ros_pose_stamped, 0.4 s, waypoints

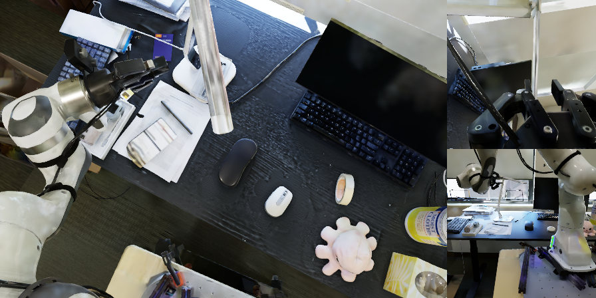R 575 338 377, 70 -72 3, -11 -7 99, 35. Camera 324 84 1044, 19 8 -98, 38 -93 -1
pose: {position: {x: 0.5751, y: 0.3382, z: 0.3773}, orientation: {x: 0.662, y: 0.222, z: 0.309, w: 0.646}}
gripper: {position: 0.0349}

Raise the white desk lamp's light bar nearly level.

pose: {position: {x: 0.5733, y: 0.3388, z: 0.3803}, orientation: {x: 0.658, y: 0.220, z: 0.309, w: 0.651}}
gripper: {position: 0.0339}
